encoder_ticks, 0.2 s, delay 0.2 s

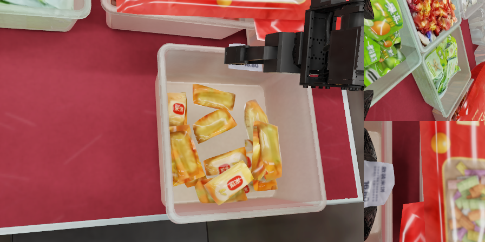R joints -43 -48 57 -123 -130 28 -88, 383 -130 144, 31 0 -95, -1 -100 -1, 63. L joints 21 22 66 -110 -3 28 -95, 271 541 223, 70 -44 -57, -52 -85 1, 92. Camera 157 198 699, 19 -33 -92, -7 -94 33
1564,1502,2700,649,565,2370,1045,63,2289,2303,2797,796,2016,2365,968,92

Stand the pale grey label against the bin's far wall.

1556,1494,2742,667,592,2357,1088,56,2289,2303,2797,796,2016,2365,968,92
